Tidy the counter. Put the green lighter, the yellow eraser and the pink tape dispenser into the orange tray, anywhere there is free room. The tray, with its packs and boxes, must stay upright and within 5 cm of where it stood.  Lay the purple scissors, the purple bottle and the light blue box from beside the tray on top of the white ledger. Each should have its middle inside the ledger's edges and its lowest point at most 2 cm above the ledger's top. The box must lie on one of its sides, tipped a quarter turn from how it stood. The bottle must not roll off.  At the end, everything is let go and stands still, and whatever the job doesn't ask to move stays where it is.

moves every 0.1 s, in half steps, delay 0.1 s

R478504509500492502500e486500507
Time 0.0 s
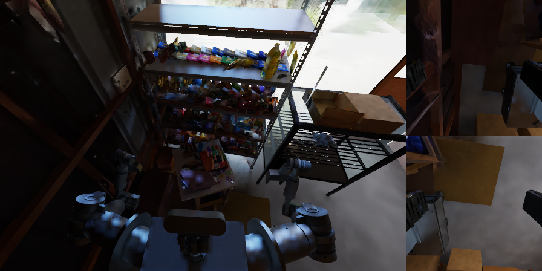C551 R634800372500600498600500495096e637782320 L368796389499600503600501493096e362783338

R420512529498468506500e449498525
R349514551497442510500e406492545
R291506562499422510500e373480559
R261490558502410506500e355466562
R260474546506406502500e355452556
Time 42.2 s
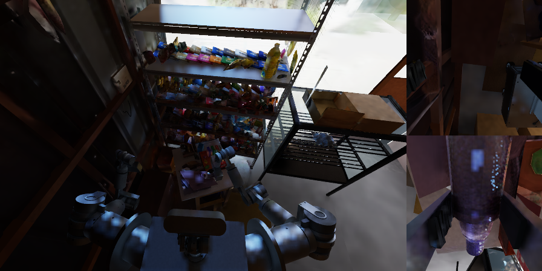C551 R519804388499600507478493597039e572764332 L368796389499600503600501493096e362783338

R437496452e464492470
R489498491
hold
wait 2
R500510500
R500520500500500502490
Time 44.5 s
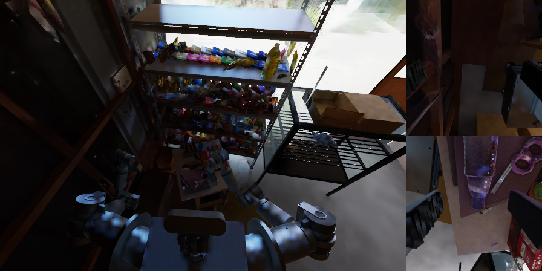C551 R515793377498600507477493597069e567763330 L368796389499600503600501493096e362783338

R568428502500500500513e537490544
R570430504500500500511
R560436503502500502511
R554442503502502500509
R528470502
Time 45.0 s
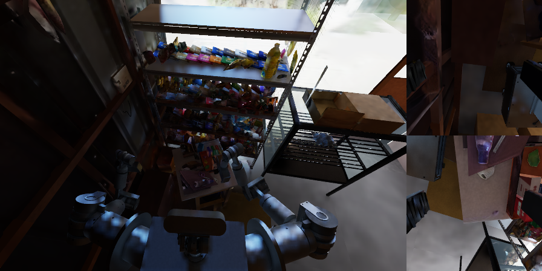C551 R533775376498600507477493597094e575760340 L368796389499600503600501493096e362782338

R504494502
hold
hold
L512478507
L525456513
L527460516514504497493
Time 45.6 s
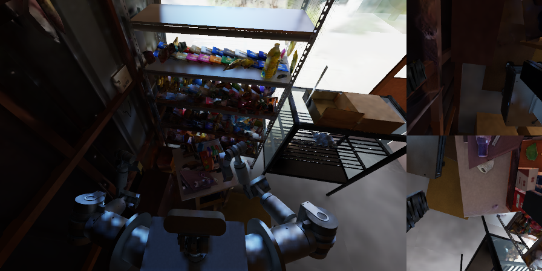C551 R535772377498600507478493597095e576759342 L369793390499600503600501494096e363782340

L525472519526506495493
L539466522528506494490
L554452529532508494491
L560444535534508494488
L564444534534508494490
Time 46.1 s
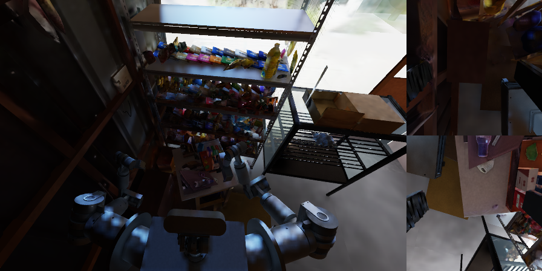C551 R535772377498600507478493597095e576759342 L380781397504596528599499488081e374779342

L572448530530510492489
L574450526527510490491e785390473
L551474511514506491500e659422483
L528498496504504494500e528486492
Le490508501
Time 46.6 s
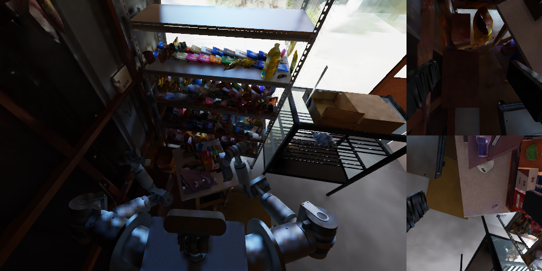C551 R535772377498600507478493597095e576759342 L393770404511587547598498482068e427765339

Le490508501
L502498506500500500500e500500500
L507492526504498504500e498500500
L517484549506496508500e498502500
L530478568509498510500e496500502
L543472588515498511500e496500502
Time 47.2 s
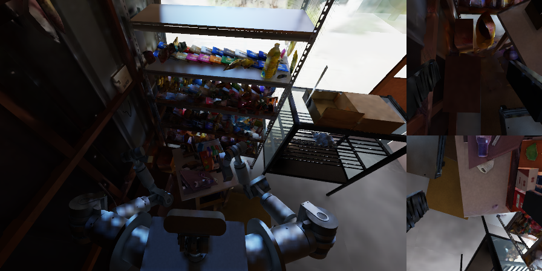C551 R535772377498600507478493597095e576759342 L395768410507586550599501484068e427765339

L564470598517498511500e496500502
L586470605519498509500e496500504
L606476606521500509500e494500504
L626484603522504507500e494500502
L644500592522506503500e496500502
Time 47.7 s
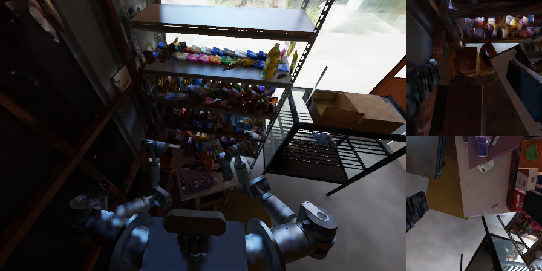C551 R535772377498600507478493597095e576759342 L419760441499575566598514487068e426765340

L655516577520508497500e496500502
L662536563516510495500e496498504
L659552545514510493500e496498504
L650570529510512491500e496500502
L635582514506512492500e498498502
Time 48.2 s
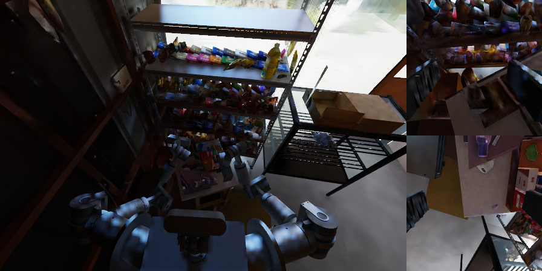C551 R535772377498600507478493597095e576759342 L463768459508562578598511481068e425764340

L616584503501510490500e498498502
L596588494499508490500e498498502
L574578492500506492500e498500500
L551568489496504494500e500498500
L533550490496504494500e500500500
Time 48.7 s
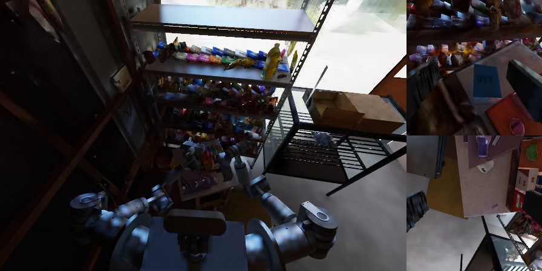C551 R535772377498600507478493597095e576759342 L491790459520560577596502473068e424764341

L518528495e498502500
L506512498e500500500
hold
hold
hold
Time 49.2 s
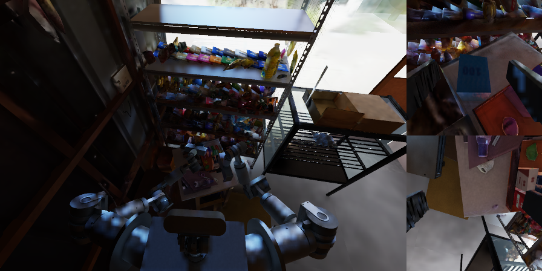C551 R535772377498600507478493597095e576759342 L494796458523561576596500472068e424764341

hold
L500510504500498500500
L502520508500494500500
L503520510
L503520510502498500500e491494517
L503520510e489494517
L501520510
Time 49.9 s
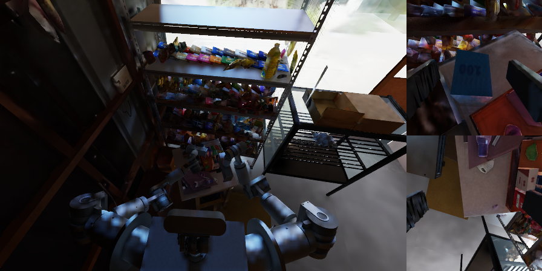C551 R535772377498600507478493597095e576759342 L495801460520560577597500475068e424762343

L501520510
L501520510
L503518510
L502516508
L500512506e495490514
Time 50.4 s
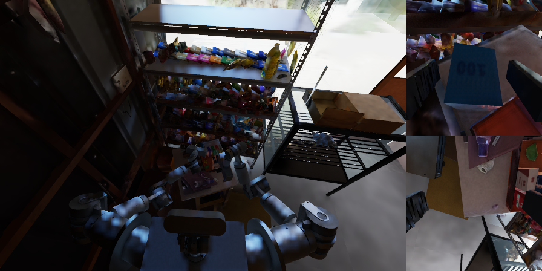C551 R535772377498600507478493597095e576759342 L495806463520560577597500475068e424760345

L500510506e493490514
L498504506500500502495
L500500502500500500495
L502500500500500500491
L500500500500500500491
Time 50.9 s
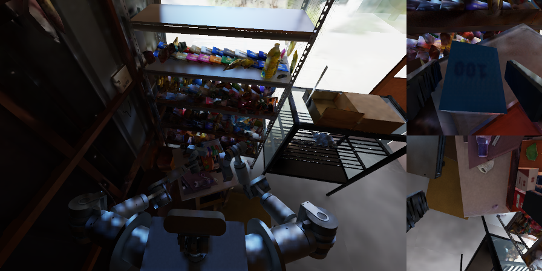C551 R535772377498600507478493597095e576759342 L496808464520560577597500475062e424759347

L500500500500500500491
L500500500500500500491
L500500500500500500491
L500500500500500500491
L500500500500500500491
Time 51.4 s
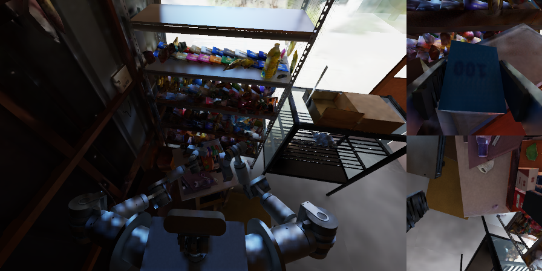C551 R535772377498600507478493597095e576759342 L496808464520560577597500475045e424759347

L500500500500500500491
L500500500500500500491
L500500500500500500491
L500500500500500500495
L500500500500500500495
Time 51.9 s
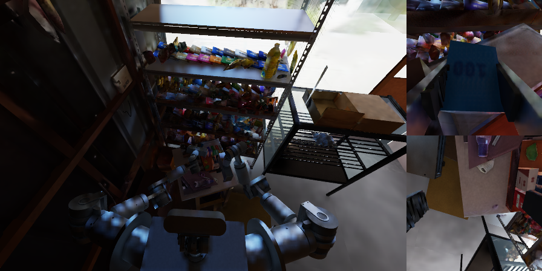C551 R535772377498600507478493597095e576759342 L496808464520560577597500475039e424759347

L500472500500500500495
L500444500500500500505
L500430498
L500424498
L497420490506506506500
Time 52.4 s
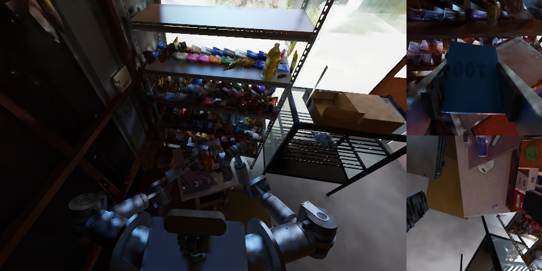C551 R535772377498600507478493597095e576759342 L496796464520560577597500475039e423759348

L495414480513514513500e471512510
L497428474513516515500e465514512
L493442474513514515500
L495470486508508508500
L500496498
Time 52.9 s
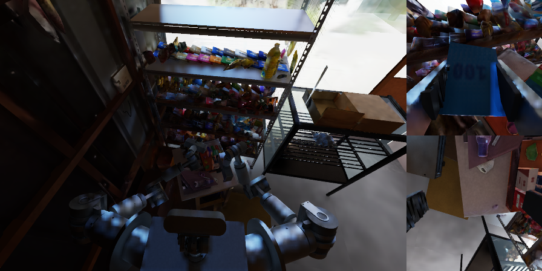C551 R535772377498600507478493597095e576759342 L494777458522555581593514465039e417761349

hold
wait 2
L502496498e500498502
L508482496502506504500e500494506
L518464493507512510500e497490512
L525452489511516515500e495486518
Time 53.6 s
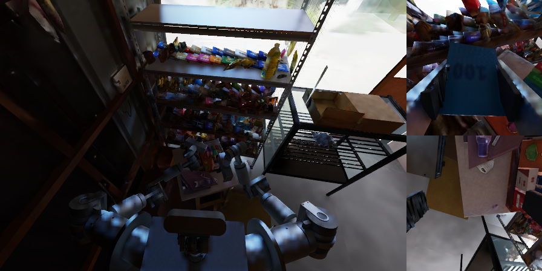C551 R535772377498600507478493597095e576759342 L496774457524554581591517462039e416761350

L533440482515524521500e491482523
L541434474517528525500e490480527
L546434463520532529500e488474531
L549438451522536535500e486472533
L549446439522540541500e486470533
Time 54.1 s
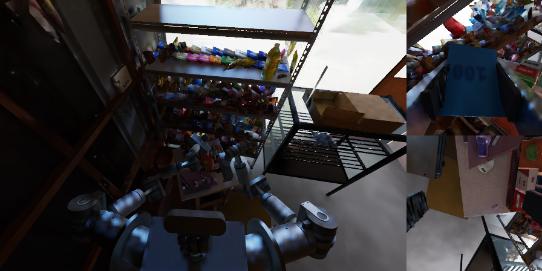C551 R535772377498600507478493597095e576759342 L507758449533548581570545445039e414755357

L548460429525542547500e484466535
L544476421527544551500e482464537
L535496414525548555500e480464535
L523518411525548559500e480462533
L511538411526548563500e482460533
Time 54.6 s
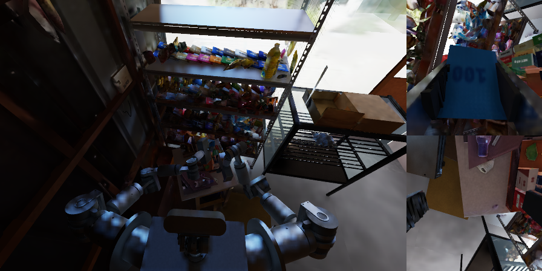C551 R535772377498600507478493597095e576759342 L518752427545549575512580441039e409746367

L495556412524548567500e482460531
L477568415522548567500e480460529
L459582422520546569500e480462527
L442590433518544569500e481464525
L429590442516542565500e477466523
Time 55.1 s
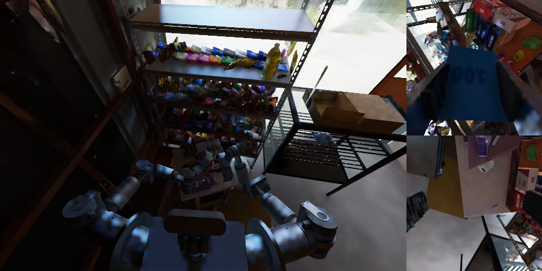C551 R535772377498600507478493597095e576759342 L512771403541563566436571471039e404735375

L415586451514540563500e479468521
L409580457509538560500e481470519
L408572467505532556500e483474515
L410560475505528550500e487478513
L419548479502524542500e487480511
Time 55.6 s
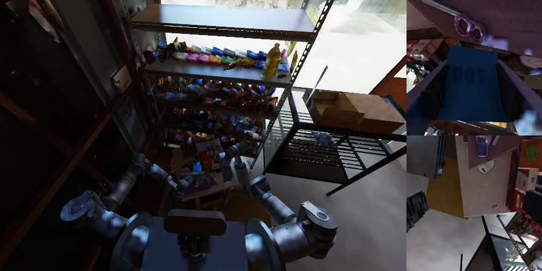C551 R535772377498600507478493597095e576759342 L488793391523576561403524507039e399727380

L433536484502518534500e490484509
L451524491501512524500e494490504
L472514496501506512500e494494504
L490504499e496498502
hold
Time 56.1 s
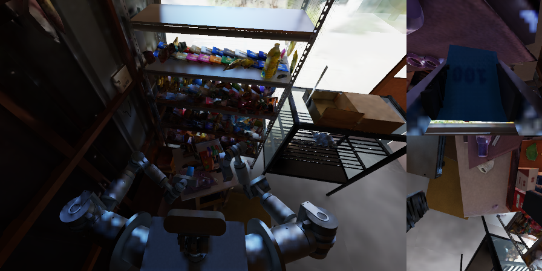C551 R535772377498600507478493597095e576759342 L474801388512580559402500519039e397724382

hold
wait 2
L500510500
L500520500
L500522500498502502500
L500520500
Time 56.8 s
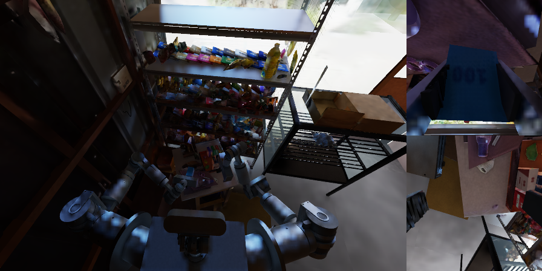C551 R535772377498600507478493597095e576759342 L474803388512580559402500520039e397726381

L500514500e491532490
L500512498e489536491
L500510496500500500521
L500502500500500500521
L500500500500500500506
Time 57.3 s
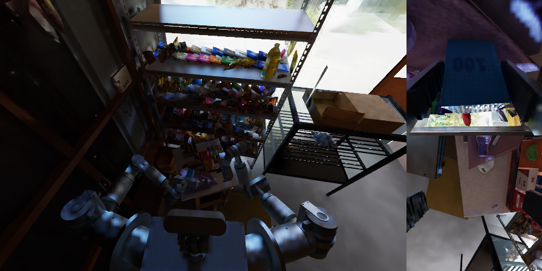C551 R535772377498600507478493597095e576759342 L474806387512580559402500520053e396730380

hold
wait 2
L495480486
L492460472
L494450464
L492444458e508504496
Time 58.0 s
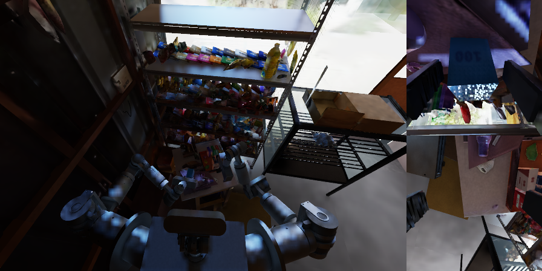C551 R535772377498600507478493597095e576759342 L473801383511580559402499520060e396731379

L489438453500500498516e503536484
L487438449498500498516
L487436447498500498516
L485440441496500498512
L489450447496500498511
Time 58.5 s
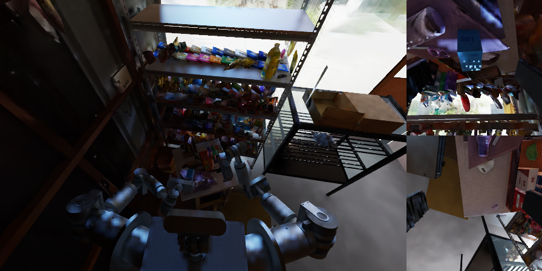C551 R535772377498600507478493597095e576759342 L469781372511579561402499520086e399754365

L489462451496500498509
L495480474
L503498490
hold
hold
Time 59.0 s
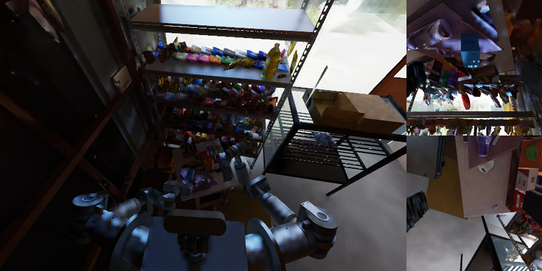C551 R535772377498600507478493597095e576759342 L467775364512580559402500520096e407771344

hold
hold
hold
hold
hold
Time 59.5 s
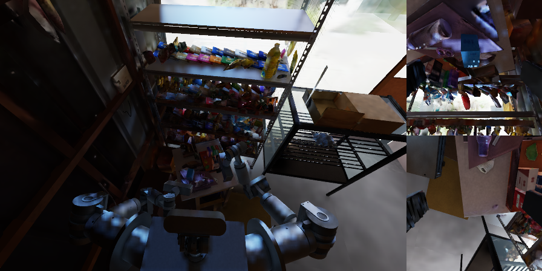C551 R535772377498600507478493597095e576759342 L467775364512580559402500520096e407771344

hold
hold
hold
hold
hold
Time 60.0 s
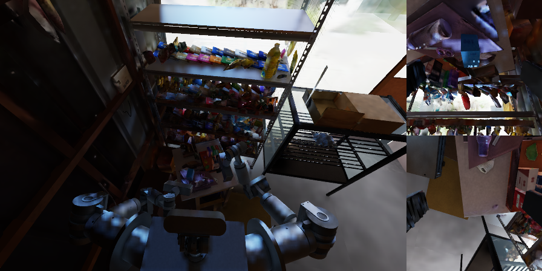C551 R535772377498600507478493597095e576759342 L467775364512580559402500520096e407771344

done
